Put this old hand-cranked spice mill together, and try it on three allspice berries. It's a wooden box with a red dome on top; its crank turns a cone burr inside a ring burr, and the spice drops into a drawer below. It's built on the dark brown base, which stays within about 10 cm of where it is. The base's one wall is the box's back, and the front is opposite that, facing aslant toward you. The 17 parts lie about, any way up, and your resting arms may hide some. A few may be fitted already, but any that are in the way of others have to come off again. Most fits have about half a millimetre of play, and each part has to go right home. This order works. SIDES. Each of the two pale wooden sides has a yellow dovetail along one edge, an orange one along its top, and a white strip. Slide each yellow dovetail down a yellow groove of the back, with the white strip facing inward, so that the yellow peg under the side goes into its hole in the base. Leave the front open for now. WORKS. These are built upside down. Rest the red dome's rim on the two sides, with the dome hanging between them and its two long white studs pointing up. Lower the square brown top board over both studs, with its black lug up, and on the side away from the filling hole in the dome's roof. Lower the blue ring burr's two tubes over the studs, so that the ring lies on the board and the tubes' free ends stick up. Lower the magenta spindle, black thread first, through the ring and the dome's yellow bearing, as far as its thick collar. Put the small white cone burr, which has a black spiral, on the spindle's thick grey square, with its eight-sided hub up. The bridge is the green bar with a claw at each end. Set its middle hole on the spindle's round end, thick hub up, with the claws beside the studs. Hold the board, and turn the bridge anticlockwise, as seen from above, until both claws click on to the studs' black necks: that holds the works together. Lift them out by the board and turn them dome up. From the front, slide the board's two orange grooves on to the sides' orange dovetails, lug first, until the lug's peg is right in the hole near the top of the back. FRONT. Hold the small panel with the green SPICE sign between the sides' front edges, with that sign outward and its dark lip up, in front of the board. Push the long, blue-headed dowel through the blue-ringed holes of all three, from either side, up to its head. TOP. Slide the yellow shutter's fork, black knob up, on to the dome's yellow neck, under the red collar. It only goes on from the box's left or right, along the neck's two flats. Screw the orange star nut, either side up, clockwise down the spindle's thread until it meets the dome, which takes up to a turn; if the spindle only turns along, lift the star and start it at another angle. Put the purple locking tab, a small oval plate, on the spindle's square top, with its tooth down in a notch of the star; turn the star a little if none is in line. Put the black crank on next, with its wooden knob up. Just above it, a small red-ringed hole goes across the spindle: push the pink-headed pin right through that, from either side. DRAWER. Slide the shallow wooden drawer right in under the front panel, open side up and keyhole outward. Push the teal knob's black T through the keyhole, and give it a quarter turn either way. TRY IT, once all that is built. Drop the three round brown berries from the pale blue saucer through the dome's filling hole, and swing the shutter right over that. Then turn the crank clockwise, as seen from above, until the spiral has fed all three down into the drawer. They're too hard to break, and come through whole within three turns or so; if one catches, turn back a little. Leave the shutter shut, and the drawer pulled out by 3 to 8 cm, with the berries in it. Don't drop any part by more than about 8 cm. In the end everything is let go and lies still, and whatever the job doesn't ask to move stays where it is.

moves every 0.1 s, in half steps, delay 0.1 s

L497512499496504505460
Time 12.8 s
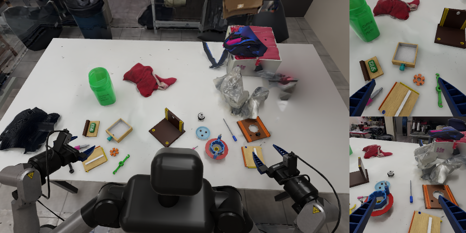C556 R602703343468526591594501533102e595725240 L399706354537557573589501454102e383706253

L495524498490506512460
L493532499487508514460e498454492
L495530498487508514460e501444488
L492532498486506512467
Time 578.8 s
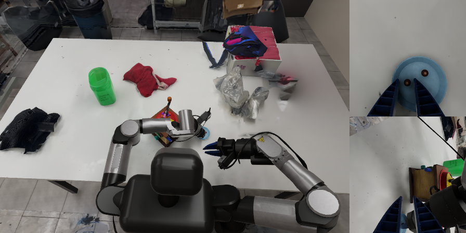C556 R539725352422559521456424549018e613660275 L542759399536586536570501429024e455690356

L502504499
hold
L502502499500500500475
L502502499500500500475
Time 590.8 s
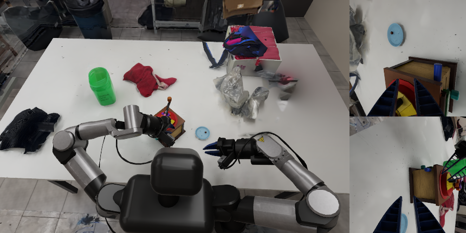C556 R539725352422559521456424549018e613660275 L501723379555578530441561447024e400677341

L521512500512518510500
L523514501515520510500
L523512501514520509500
L523512501512520510500
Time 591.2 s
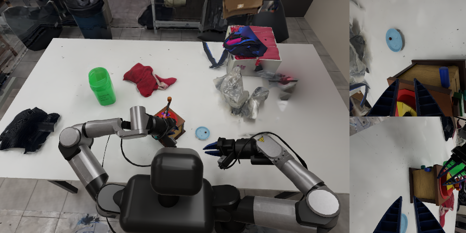C556 R539725352422559521456424549018e613660275 L505726380553579530430561462024e405678344

L524512503512520510500
L522512502512518510500
L521512505512518510500e525516518
L522514504512520510500e528516519
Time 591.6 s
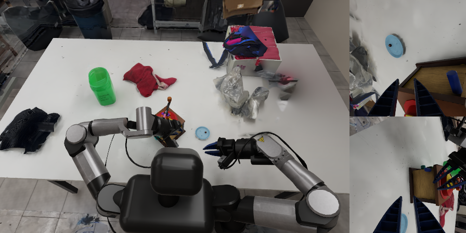C556 R539725352422559521456424549018e613660275 L510728380552580529422559478024e409679348

L524512503511520508500
L524512503512520510500
L524512503512520510500
L522512504512518510500
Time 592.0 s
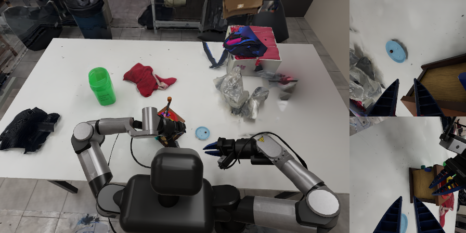C556 R539725352422559521456424549018e613660275 L515731380551581528416555495024e415681351

L522512507512518510500
L523514506512520510500
L523514506512520510500
L523512506512520510500
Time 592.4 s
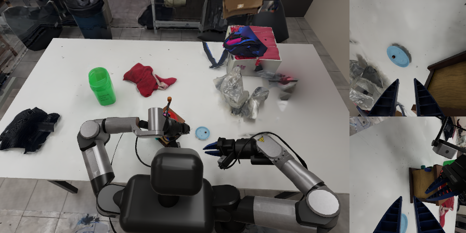C556 R539725352422559521456424549018e613660275 L520734381550582528414549510024e419682353

L524512507512520510500
L524512507511520508500e529514512
L524512507509520509500e528516510
L524512507509520509500
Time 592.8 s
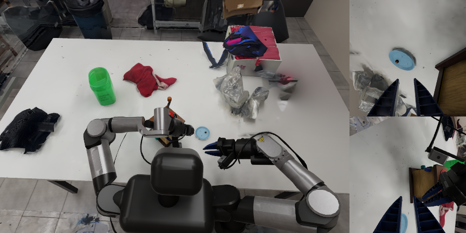C556 R539725352422559521456424549018e613660275 L525737383549583527414541530024e426684355

L524512507511520508500
L523512508512520510500
L524512510512520510500
L524512512511520508500
